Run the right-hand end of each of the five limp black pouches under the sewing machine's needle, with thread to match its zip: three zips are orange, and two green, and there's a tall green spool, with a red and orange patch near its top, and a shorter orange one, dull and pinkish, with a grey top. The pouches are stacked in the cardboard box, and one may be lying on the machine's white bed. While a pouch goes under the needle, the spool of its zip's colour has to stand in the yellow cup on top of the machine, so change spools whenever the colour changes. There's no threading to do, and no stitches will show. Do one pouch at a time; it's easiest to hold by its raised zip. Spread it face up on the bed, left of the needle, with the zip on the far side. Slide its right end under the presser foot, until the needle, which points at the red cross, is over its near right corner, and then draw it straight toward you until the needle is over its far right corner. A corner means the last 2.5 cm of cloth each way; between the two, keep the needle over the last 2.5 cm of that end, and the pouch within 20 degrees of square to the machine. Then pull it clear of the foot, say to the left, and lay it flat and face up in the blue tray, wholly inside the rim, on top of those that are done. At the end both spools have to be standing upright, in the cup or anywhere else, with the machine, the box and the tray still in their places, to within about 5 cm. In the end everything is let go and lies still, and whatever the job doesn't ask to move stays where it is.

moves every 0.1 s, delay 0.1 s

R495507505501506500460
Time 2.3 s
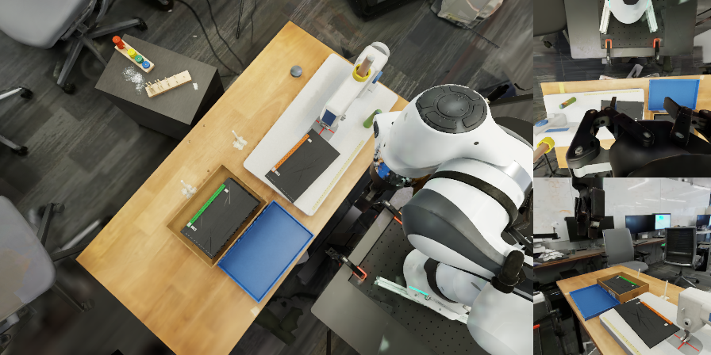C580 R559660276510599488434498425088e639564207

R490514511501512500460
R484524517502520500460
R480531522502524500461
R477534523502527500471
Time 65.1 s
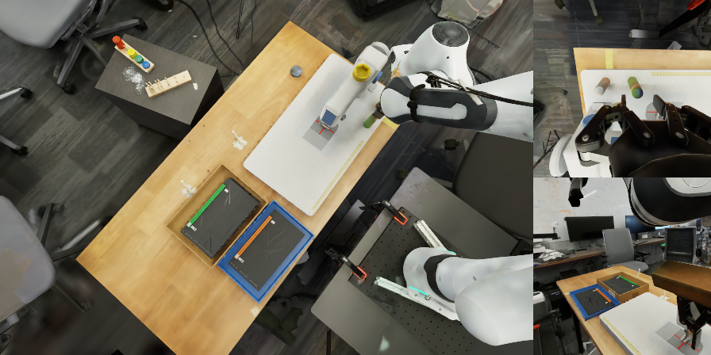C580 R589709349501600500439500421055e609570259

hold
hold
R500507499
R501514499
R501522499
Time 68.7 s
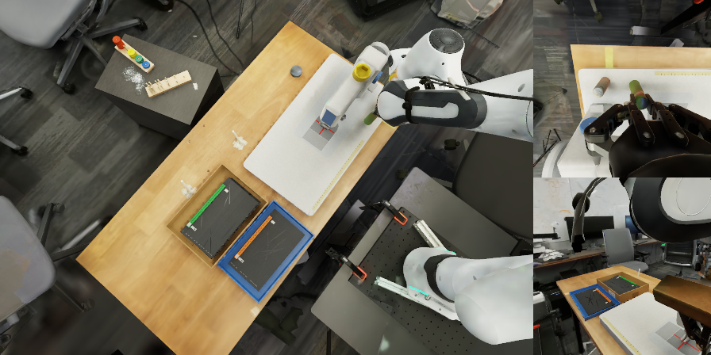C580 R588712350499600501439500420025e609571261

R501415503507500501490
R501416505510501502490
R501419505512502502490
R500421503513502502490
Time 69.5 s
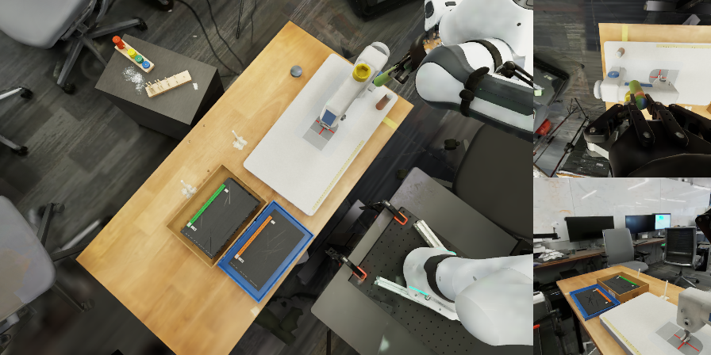C580 R583668358490597523440513421025e618561237

R482486515507503501490
R483494517506502500490
R485498517505502500490
R486501518505502499490
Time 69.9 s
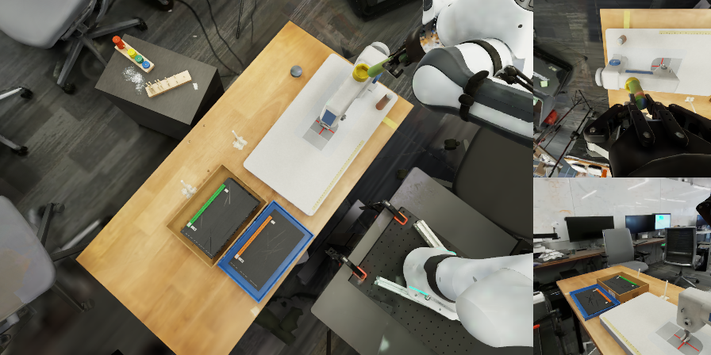C580 R577664360488595529440516422025e618561235

R487502518504503499490
R489502516503503499490
R492501514502503499490
R495502512502502499490
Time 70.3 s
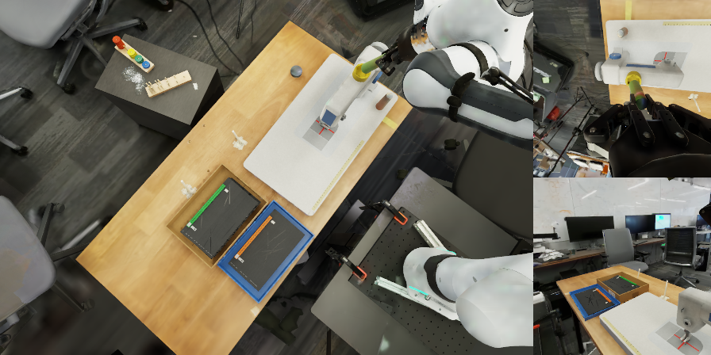C580 R573665363487594533439518423025e617562238

R497504510
R497506509
R496507509
R497505508
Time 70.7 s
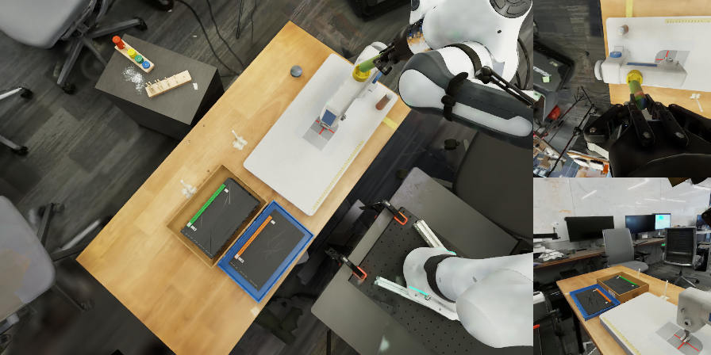C580 R572666364487593533439519423025e616562240

R497502507
R498500506
R498498506
R498498506
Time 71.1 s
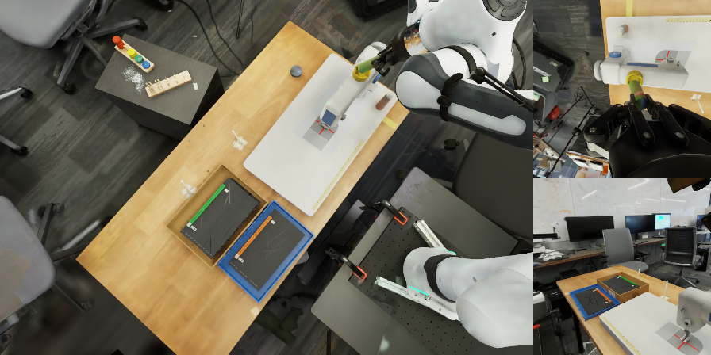C580 R572668365487593533439519423024e615562241

R498498506
R499498505
R499499504
R500500503
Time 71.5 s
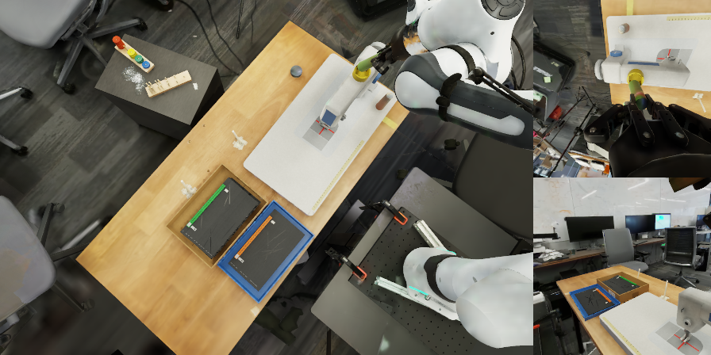C580 R572667366488593534438520424024e615562241

hold
hold
hold
hold
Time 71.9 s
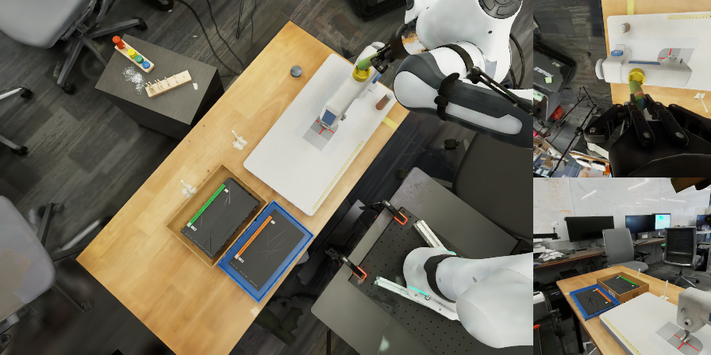C580 R571667366488593534438520424024e615563242

hold
R502503497
R503506496
R503508494
R504510493
R504511492
R504511491
R504511491
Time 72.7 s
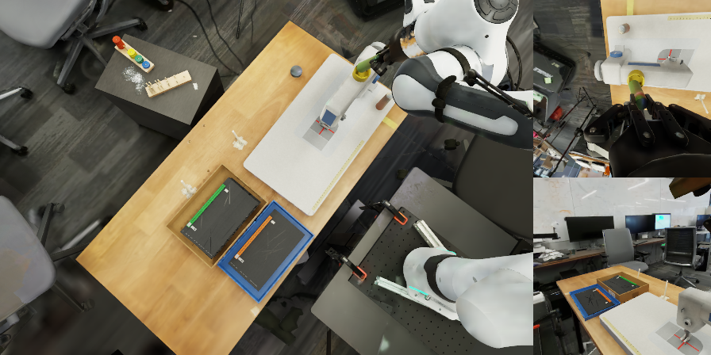C580 R572669366488593534438520424024e615563242

R504510491
R504510492
R504510493499500499490
R502510496496500499490
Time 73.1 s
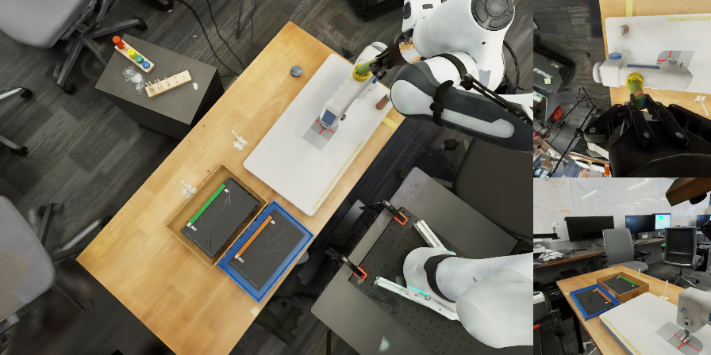C580 R572671365488593534438520424024e614563242

R501511498493500498490
R500509502488500496490
R498505507484500495490
R497502509482500494490
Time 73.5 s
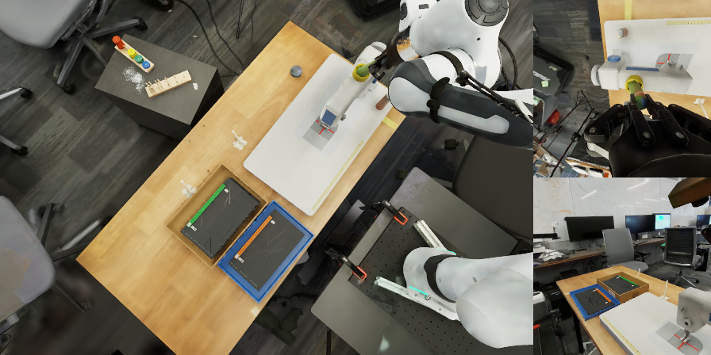C580 R572673365490594532438519423024e614563244

R496502510482500495490
R496502509483500496490
R496502507487500497490
R496501506487500498490
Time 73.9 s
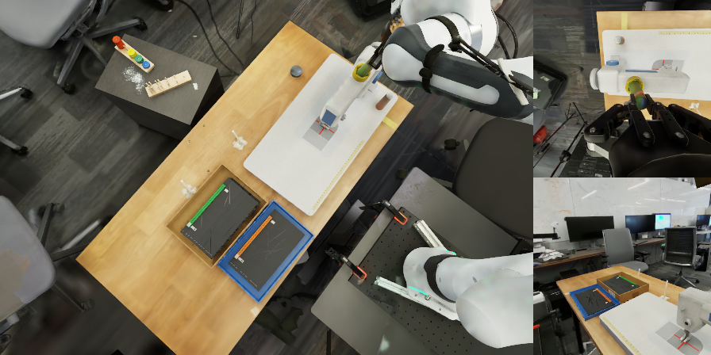C580 R571673368497599516439511421024e610566252

R497500506487500498490
R496499507487500498490
R497499506489500499490
R497500504491500500490
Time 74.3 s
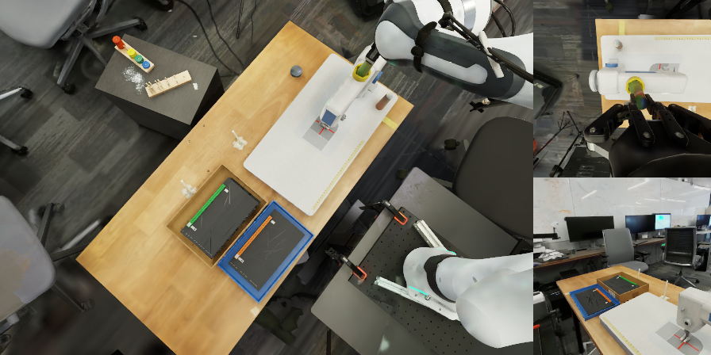C580 R571673370501600507439506421024e607569258

R499500501494500501490
R500499500495500502490
R500499499496500502490
R500498498497500502490
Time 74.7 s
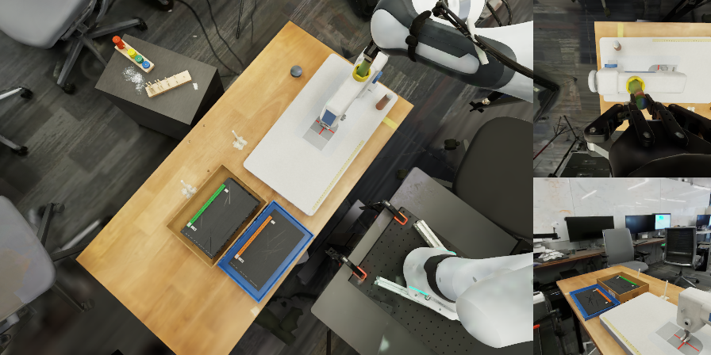C580 R570674371502600503439503421024e606571261

R500499498498499502490
R500499498
R500500497
R500500497
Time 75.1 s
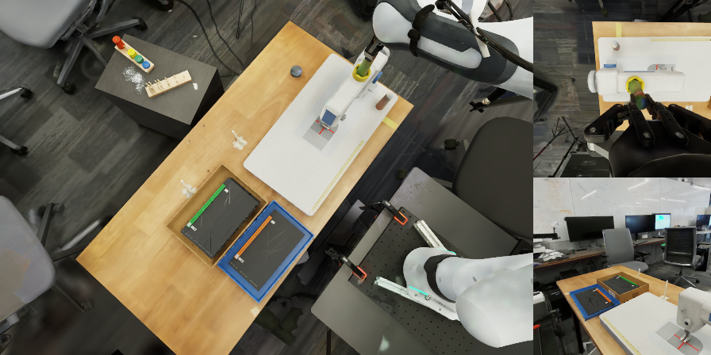C580 R570673371500600501439501421024e606572261

R500500498
hold
hold
R500500499500500500521
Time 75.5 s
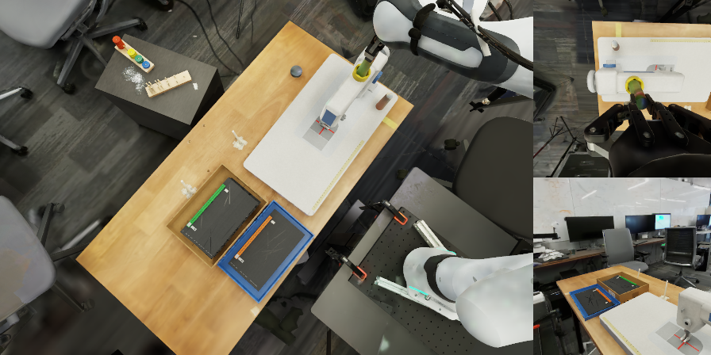C580 R570673371500600501439500420024e606572261

R500500499500500500521
R500500499500500500521
R500500499500500500513
hold
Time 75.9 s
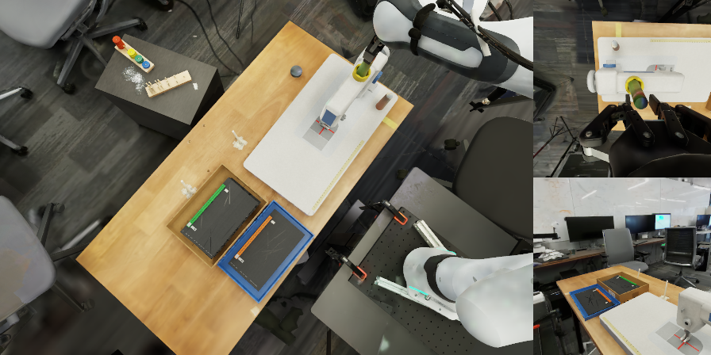C580 R570673371500600501439500420043e606572261

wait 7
R500489499500503500500
R500477499500506500500
R495466495500511500490
R489458491500515500490
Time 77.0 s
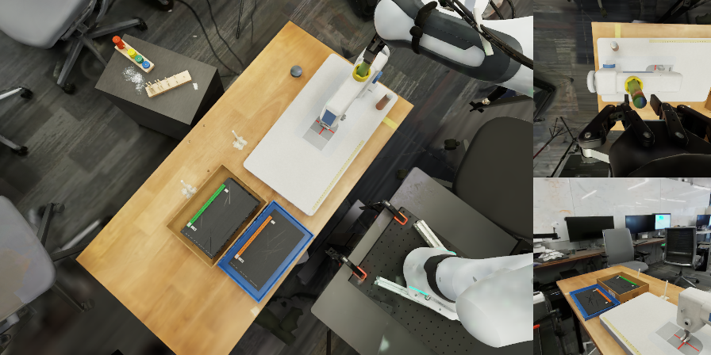C580 R570672371500600500439500421045e606571261

R479472484500517500493
R470489478500517500500
R466506473500517499500
R465516470500516499500
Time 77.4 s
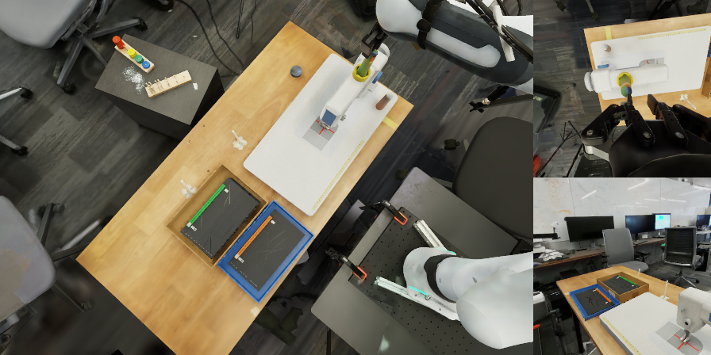C580 R564663367499600500428499430035e606569257

R465519469501516499500
R466518471502516500500
R466517473503517500500
R467516473504517500500
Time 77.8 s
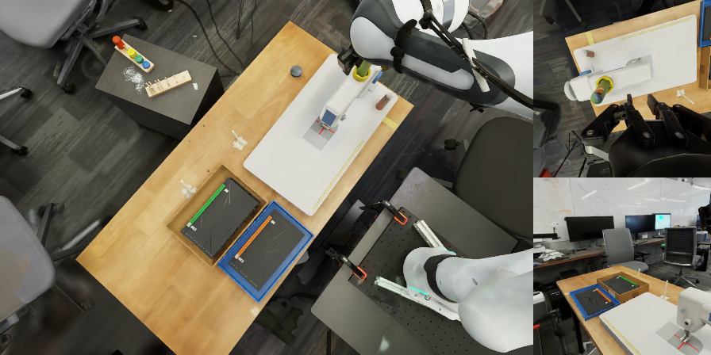C580 R553669358500600497419498441035e603569255

R466515473504517500500
R466515473504516500500
R466515473504516500500
R467515473504516500500
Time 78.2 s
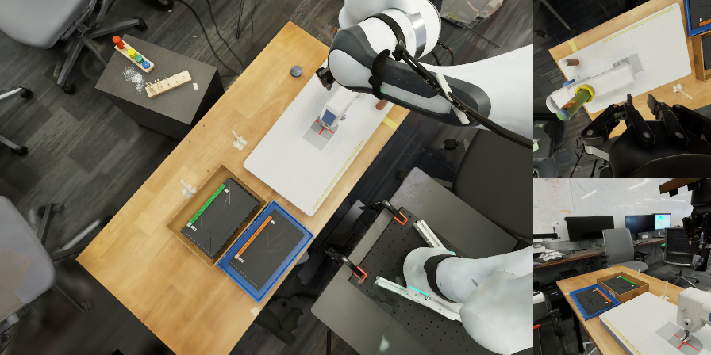C580 R542674349500600497412498453035e601569253

R467516474504516500500
R467516474504516500500
R466517475504516500500
R466517475504516500500
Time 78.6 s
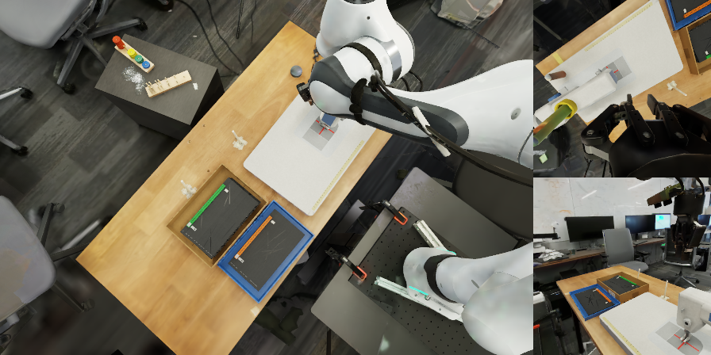C580 R531678340499600497406498466035e598569252

R465518476504516500500
R465520477504516500500
R464521478504516500500
R464522479504516500500
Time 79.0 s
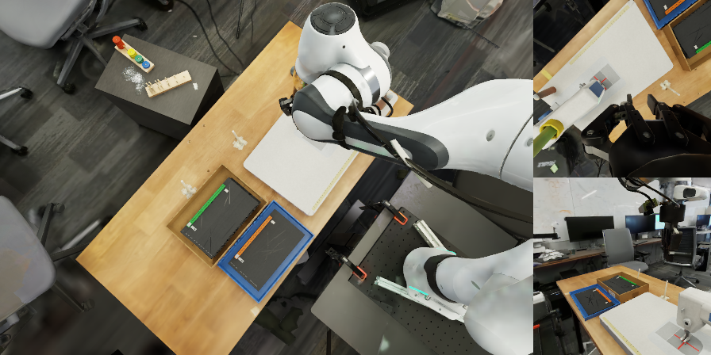C580 R521683331499600497402498479035e595569250

R463522479504516500500
R463521479503516499500
R463521479503516499500
R462520480504516500500
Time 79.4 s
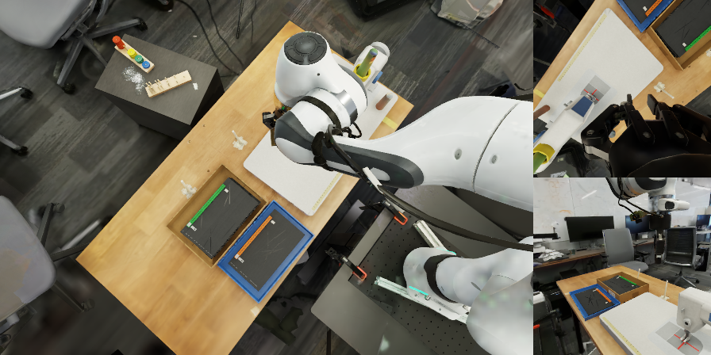C580 R511688322499600497400498494035e591571250

R460520482504516500500
R459520482504515500500
R458520482504515500500
R457520482504515500500
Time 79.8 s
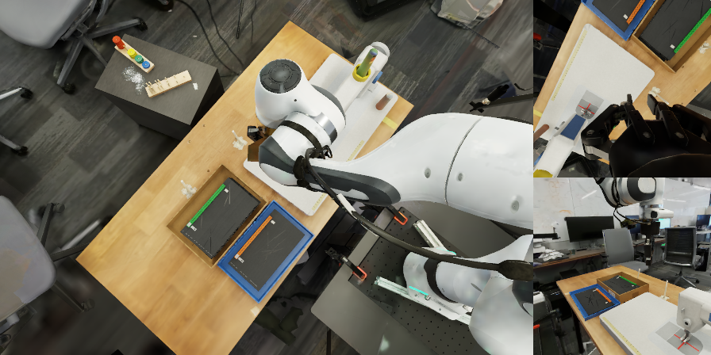C580 R502693315499600497400499506035e587573249

R457521482504516500500
R456521482503516500500
R456521482503516500500
R456521482503516501500
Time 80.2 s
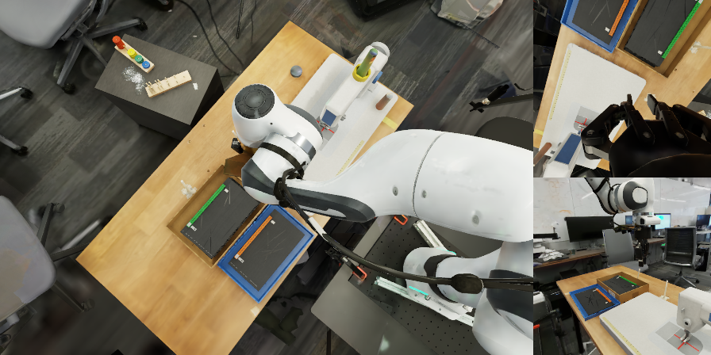C580 R491698305499600498402500522035e580576249

R456521481504515501500
R456522481504515501500
R456522481503516501500
R456522481503516500500
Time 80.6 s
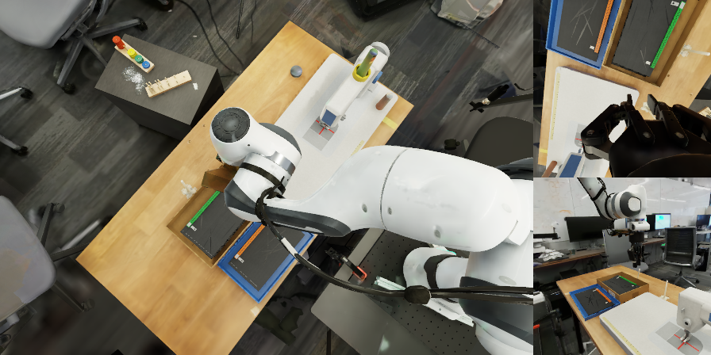C580 R480703297499600498406499535035e573581248

R455522482503516500500
R455522482503516500500
R456522482503516500500
R457523481503516500500
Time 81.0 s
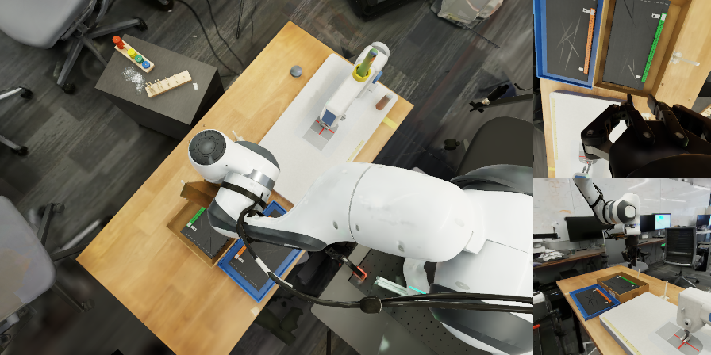C580 R469708289498600499412499547035e566586246

R458523481503516500500
R458524480503516500500
R460528481502513500500
R463533482502510499500
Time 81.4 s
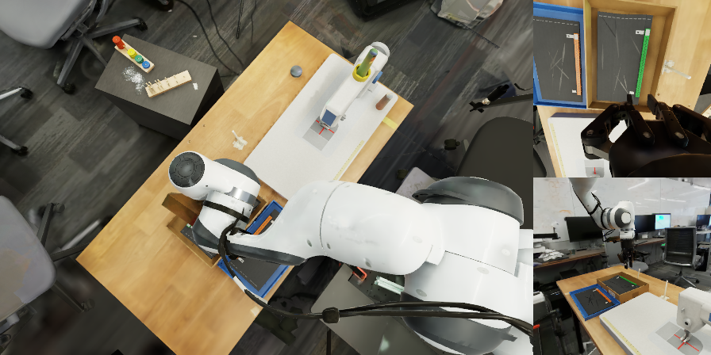C580 R458714281498600500419498558035e559593244

R468540486501507499500
R474542490501506499500
R480535495501505499500
R485532499501504500500
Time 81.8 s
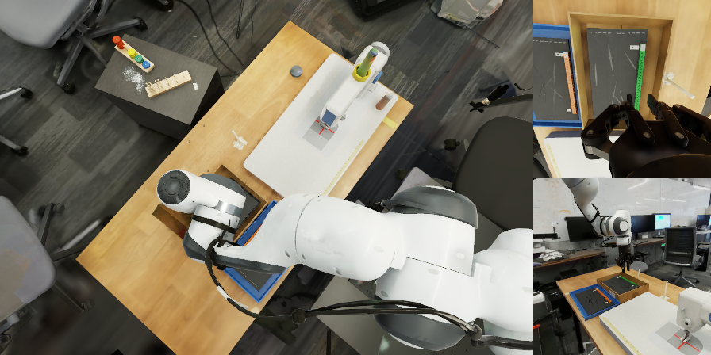C580 R450723275498600500422498562035e552602242

R488527501501503500500
R490525502501503501500
R490523502501503501500
R490520501502503501500
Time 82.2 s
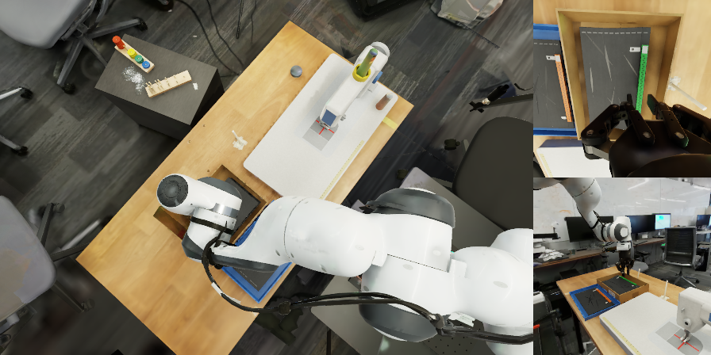C580 R449731275500600500422500562035e549608243

R490518502502503502500
R491516501502503502500
R492515502502503502500
R493515502502503502500
